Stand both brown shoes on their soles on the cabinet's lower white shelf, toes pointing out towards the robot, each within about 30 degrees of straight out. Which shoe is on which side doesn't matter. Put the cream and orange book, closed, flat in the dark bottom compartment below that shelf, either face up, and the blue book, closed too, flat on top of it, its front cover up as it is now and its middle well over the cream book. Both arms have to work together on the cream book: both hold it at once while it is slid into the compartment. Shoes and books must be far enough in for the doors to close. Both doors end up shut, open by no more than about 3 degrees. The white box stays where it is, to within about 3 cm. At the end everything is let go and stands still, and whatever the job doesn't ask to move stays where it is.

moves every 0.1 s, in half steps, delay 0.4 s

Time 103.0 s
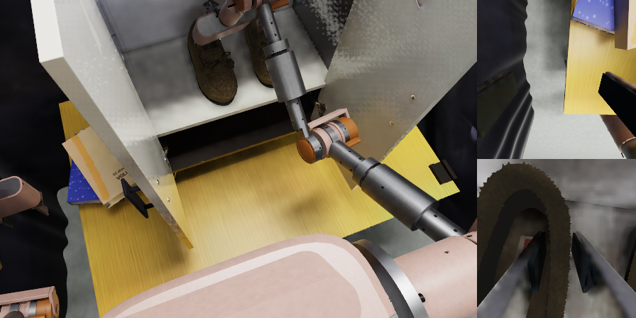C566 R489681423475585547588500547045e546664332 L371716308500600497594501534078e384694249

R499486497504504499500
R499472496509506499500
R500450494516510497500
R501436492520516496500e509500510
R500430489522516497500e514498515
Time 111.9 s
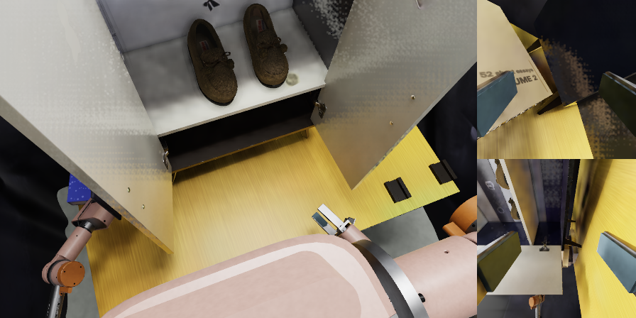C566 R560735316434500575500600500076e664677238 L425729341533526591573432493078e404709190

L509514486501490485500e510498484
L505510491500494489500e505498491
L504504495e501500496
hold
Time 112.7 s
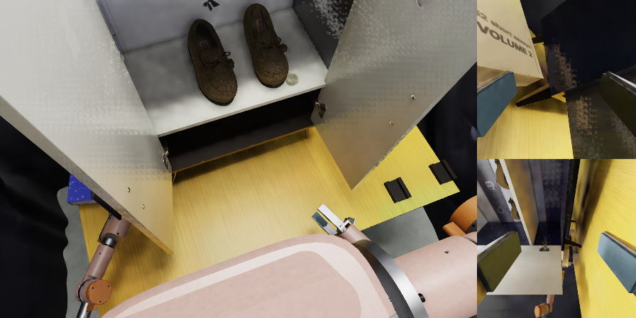C566 R560735316434500575500600500076e664677238 L431734335524516596552415501078e408708183

L504498506502498494500e496502505
L511496512507494487500e492502512
L516498514507490479500e488504517
L517502517508490477500e488504521
L516506516507488473500e485504524
L513512511507484475500e480504527
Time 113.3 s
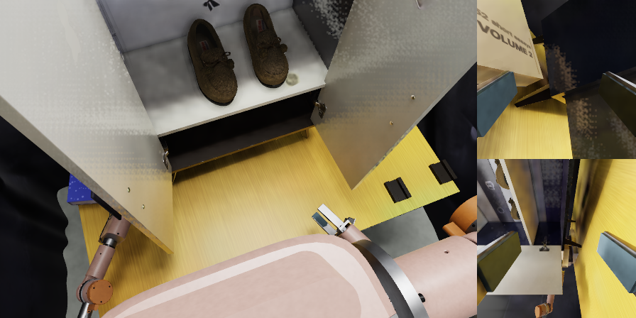C566 R560735316434500575500600500076e664677238 L431734336523514596549413501078e408708183

L506520506504482470500e479504529
L500528500504480472500e479504531
L492532493504478476500e478502533
L486538487502478475500e478502533
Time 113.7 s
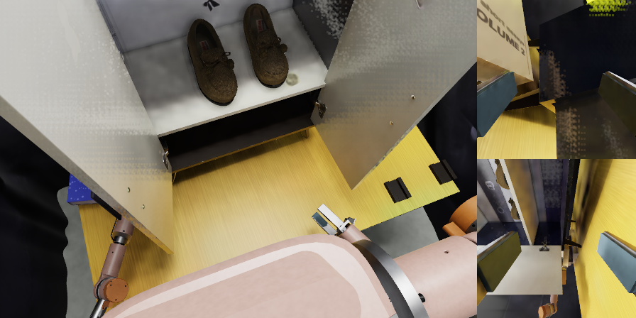C566 R560735316434500575500600500076e664677238 L434735339514504599531405500078e405709188

L479542482503478480500e479500531
L473542476501480484500e481500529
L471540473500480487500e483500526
L471534473501482492500e485500524
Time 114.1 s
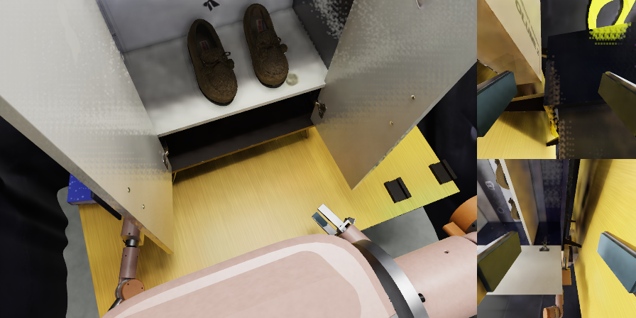C566 R560735316434500575500600500076e664677238 L431741338498500600512401501078e401709194

L474526476502486494500e488500521
L479518482501490496500e491500514
L489510490501494498500e495500509
L498504495e498500506
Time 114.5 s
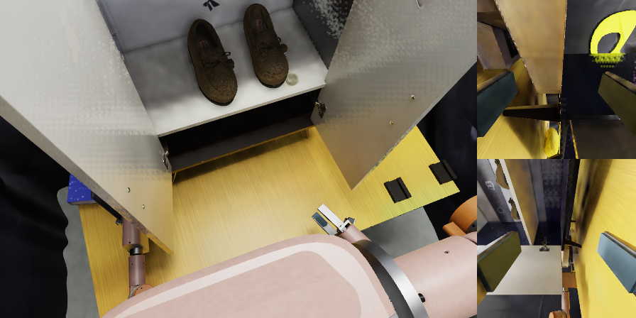C566 R560735316434500575500600500076e664677238 L425749333483501599502400501078e397709199

hold
hold
hold
hold
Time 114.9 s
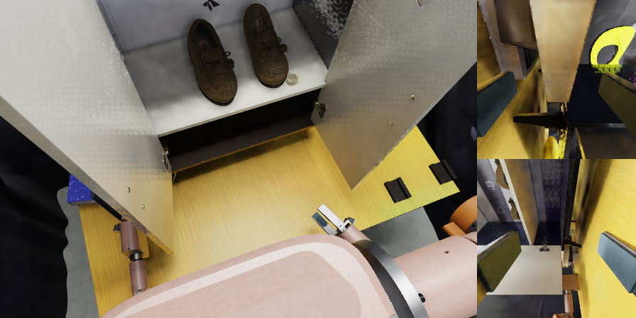C566 R560735316434500575500600500076e664677238 L422752330478501597500400501078e396709201

L492496523
L485494543503498499500
L479492554e518504527
L481492559e520504528
L484496552
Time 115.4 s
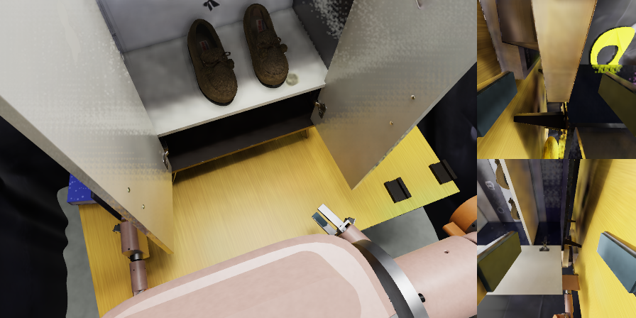C566 R560735316434500575500600500076e664677238 L422752331478501598500400501078e396709203

L487498542
L495498521500500500460
L499498508500500500460
L499500502500500500460
